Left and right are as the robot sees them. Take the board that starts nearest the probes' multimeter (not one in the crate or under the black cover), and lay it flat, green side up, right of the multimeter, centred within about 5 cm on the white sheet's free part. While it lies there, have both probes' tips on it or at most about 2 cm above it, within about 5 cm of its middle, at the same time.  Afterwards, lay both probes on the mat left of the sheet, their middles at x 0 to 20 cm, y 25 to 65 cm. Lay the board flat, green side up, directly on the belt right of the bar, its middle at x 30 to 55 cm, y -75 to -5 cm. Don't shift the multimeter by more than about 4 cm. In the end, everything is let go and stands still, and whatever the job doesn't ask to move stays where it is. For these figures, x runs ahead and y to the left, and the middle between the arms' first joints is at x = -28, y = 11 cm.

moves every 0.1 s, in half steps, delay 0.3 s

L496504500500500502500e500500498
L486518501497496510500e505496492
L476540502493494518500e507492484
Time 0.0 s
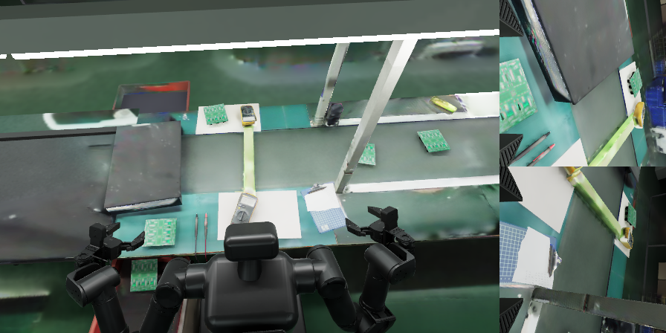C557 R602773376462556573590503544108e592787278 L380777363526560576595500468108e399778255

L470556502490494525500e512488479
L462568497488492533500e516484471
L460574493485494539500e519480465
L467576492485498545500e521474461
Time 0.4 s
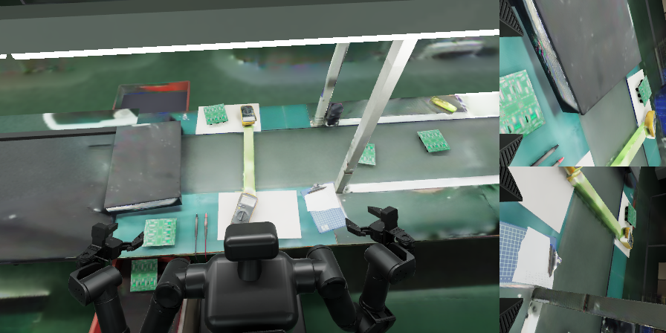C557 R602773376462556573590503544108e592787278 L374783364514565575595512472108e401777252

L475574488486502549500e525470458
L487568485488508549500e529464454
L503560486488514549500e529460454
L523552488490520549500e529456456
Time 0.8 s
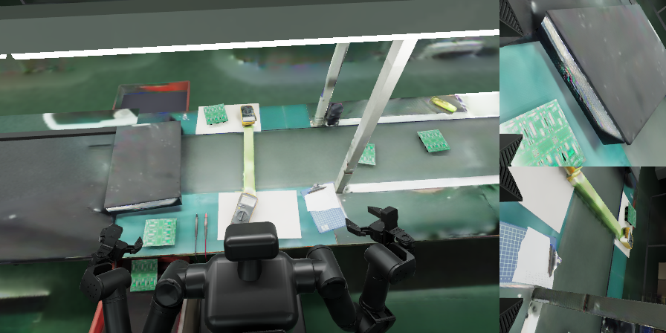C557 R602773376462556573590503544108e592787278 L365795363490571569588538474108e404773246

L547542491495526546500e533452456
L567538493497530542500e533448458
L585532492499534536500e533444462
L603528491500536528500e533444464
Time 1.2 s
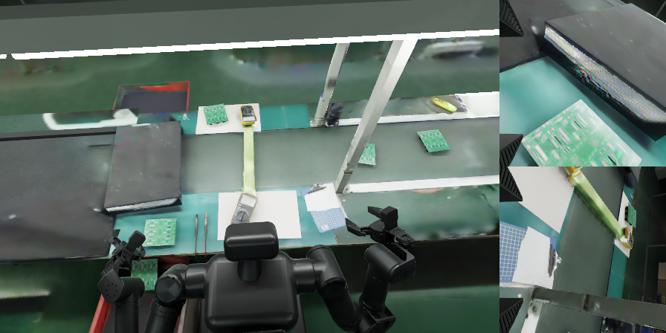C557 R602773376462556573590503544108e592787278 L366806361468565569559571461108e411764236

L609522490500536522500e530446470
L615516488503534518500e528448474
L611512484503532512500e528450478
L603510483504528506500e523454484
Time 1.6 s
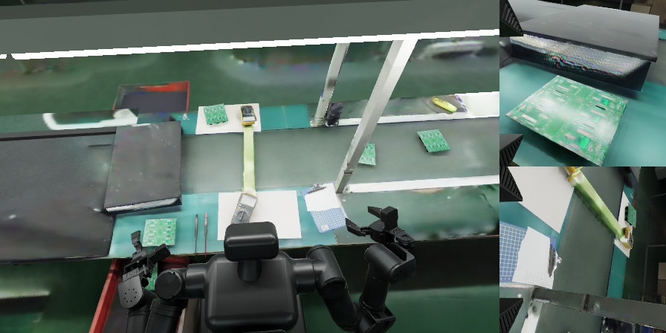C557 R602773376462556573590503544108e592787278 L384809361471555578528583452108e417753229

L583504484504522506500e519462487
L565504485502516502500e515472491
L539502491500510500500e508484495
L514502495e502494498
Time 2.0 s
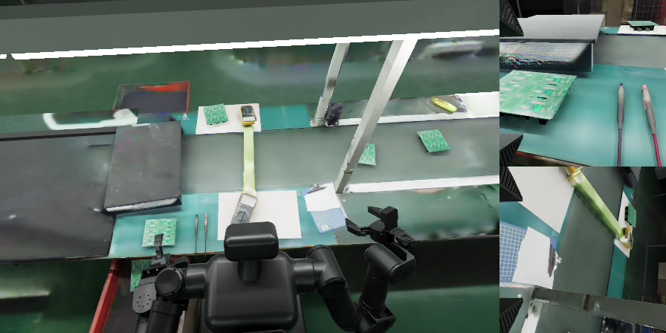C557 R602773376462556573590503544108e592787278 L405810358483550585510587451108e422745225

hold
hold
hold
hold
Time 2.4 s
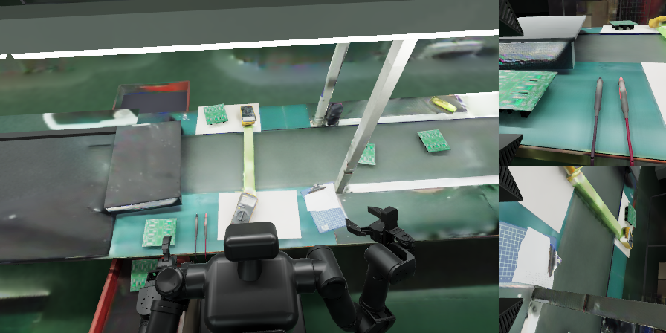C557 R602773376462556573590503544108e592787278 L409811357487550586507587451108e423742225

L500512500500500500460
L500524500500500500460
L500530502500500498460e459500511
L500526502500500498460e449496512
L502528498498500500460
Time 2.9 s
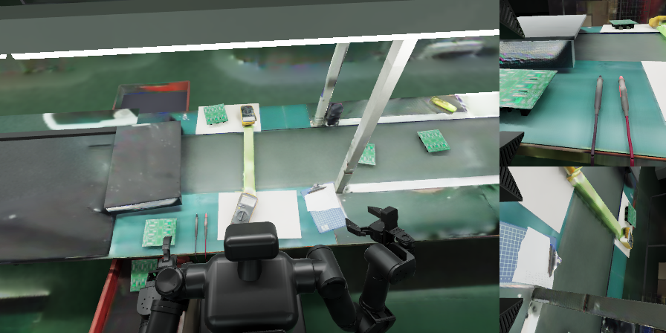C557 R602773376462556573590503544108e592787278 L409813357487550586507587450089e422743225

L498524498500500500471
L500520502500500500484e473502510
L500518500500500500495e469500510
L502518498
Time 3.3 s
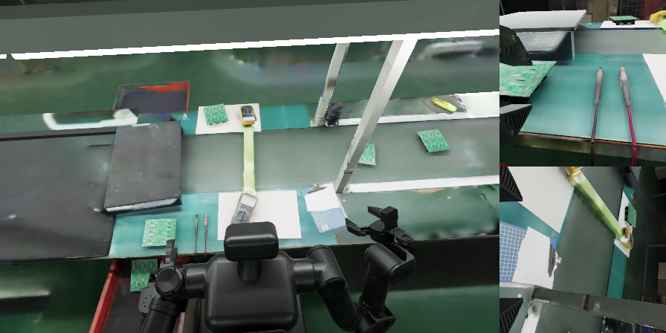C557 R602773376462556573590503544108e592787278 L409818357487550586508587451038e416743227

L498516498
L498508506
L497504510
L497504510e479508511
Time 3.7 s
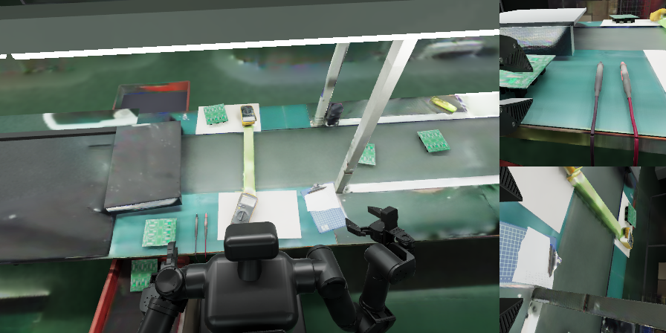C557 R602773376462556573590503544108e592787278 L409820357487550586508587451034e413744228

L497504510e479506511
L499502510
L499502508
L499504508
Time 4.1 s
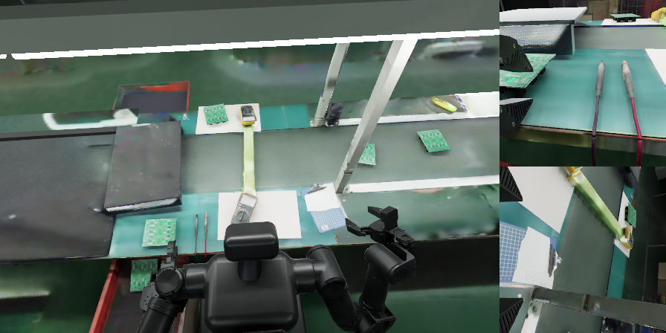C557 R602773376462556573590503544108e592787278 L409821359487550586508587451034e411746229

L497504508
L498502506
L498502506
L498502506
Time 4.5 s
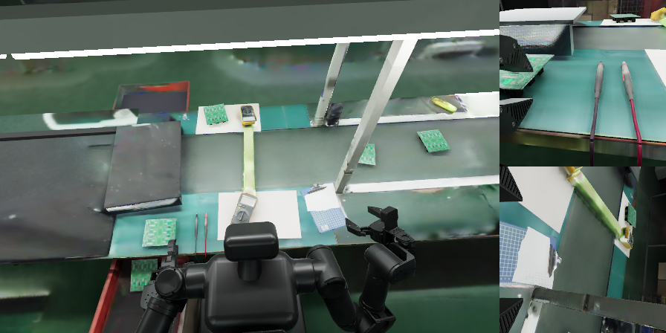C557 R602773376462556573590503544108e592787278 L409822360487549586508587451034e410747230

L498502506
L498504506
L498504506
L498504506
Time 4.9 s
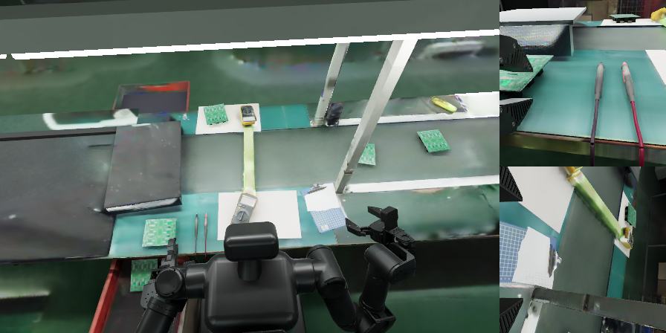C557 R602773376462556573590503544108e592787278 L409822361487549586508587451034e409749230

L500502506
L500502506
L498502506
L498502504
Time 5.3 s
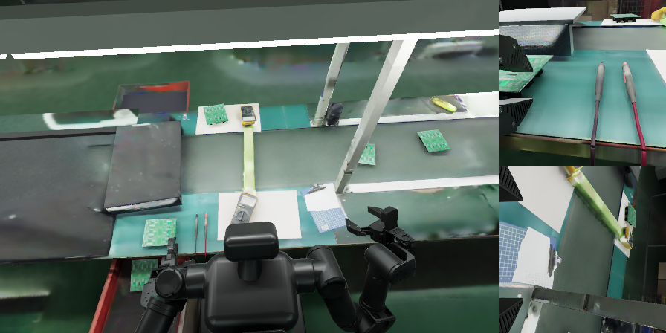C557 R602773376462556573590503544108e592787278 L408822362487550586508587451034e409750231

hold
hold
hold
L498500502498500500467
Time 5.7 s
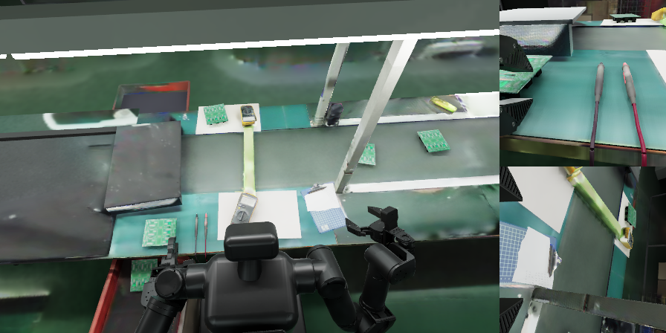C557 R602773376462556573590503544108e592787278 L408822363487549586508587451034e408751231

L500498500498500500467
L500494502502500500477
L498502498500500500488
L496492500504500500488
L496482502510498501489
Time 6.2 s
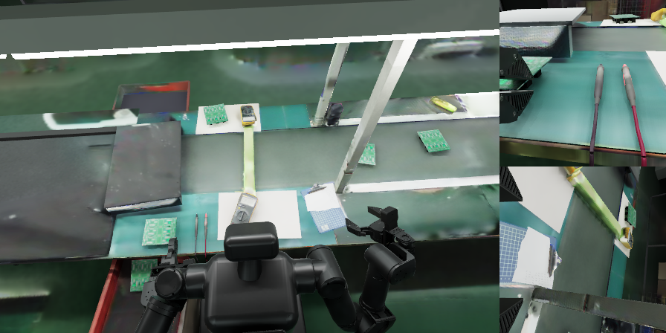C557 R602773376462556573590503544108e592787278 L409821364487549586507587452013e408751231

L496478502512498503490
L496480502512498503492
L498490500506500500494
L500492498506500500500
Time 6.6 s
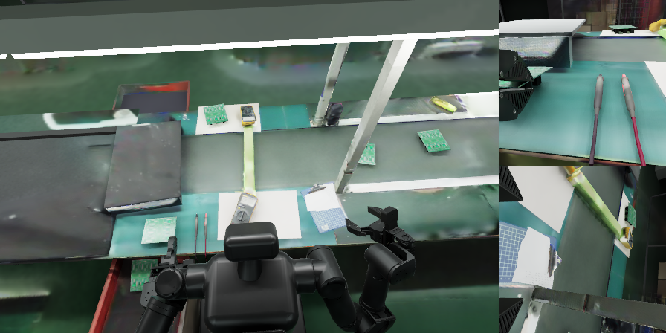C557 R602773376462556573590503544108e592787278 L408817365487542590506591458007e409750231

L500484500510500501500
L500480502512500501500
L498474506514500501500
L498482504508500501500
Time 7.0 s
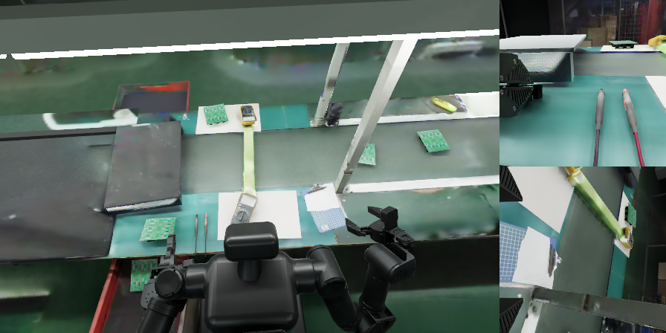C557 R602773376462556573590503544108e592787278 L408813366486536592505593465003e410750230

L498494500
hold
hold
hold
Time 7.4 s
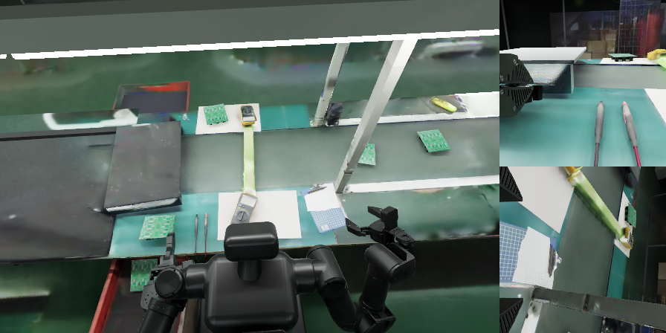C557 R602773376462556573590503544108e592787278 L408810367486530595505596471003e412750229

L522494506502504500499e510508499
L579486518502518496499e526526498
L642476530504532494499e546548499
L676462535508540497499e560562504
L678456529508540497499e563564511
L649456523508534501499e555556514
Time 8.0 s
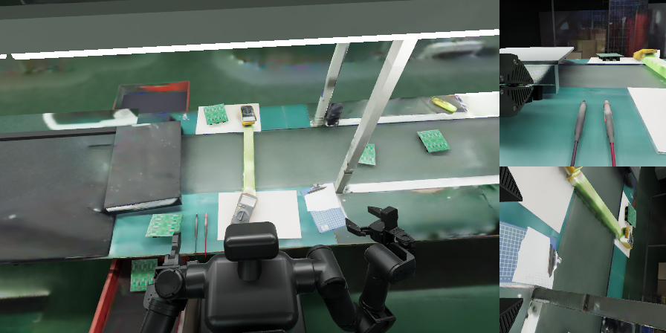C557 R602773376462556573590503544108e592787278 L423808369499529596501596471003e417754229

L593468515508520501499e535538511
L537482509504508500499e516516505
L510494503
L502496502
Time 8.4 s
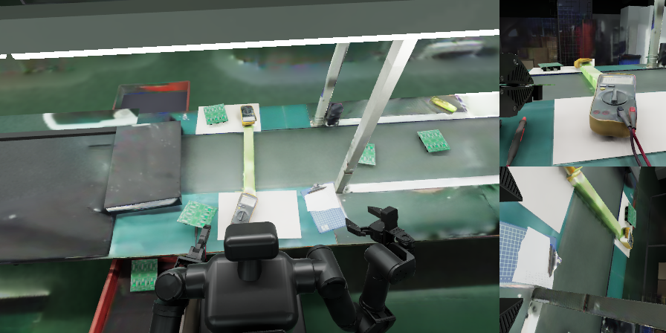C557 R602773376462556573590503544108e592787278 L451802373520526595495597475003e426763231

hold
hold
hold
L504496504502500498499e502504502
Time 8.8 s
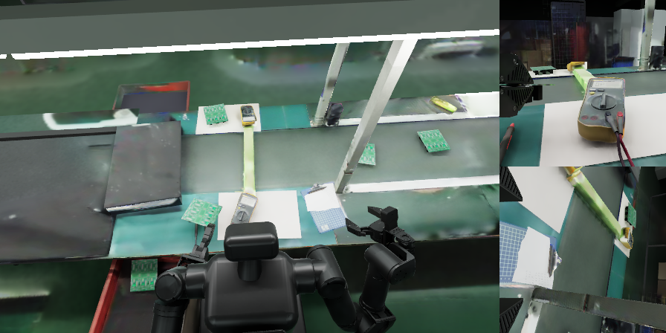C557 R602773376462556573590503544108e592787278 L454801374522525594494597476003e428766232

L515490513505500492499e497516510
L534482525507502486499e493532520
L554472536509506483499e488548533
L571466543512510479499e485562545
L589458546512514475499e482570557
L605452544512518473499e479574571
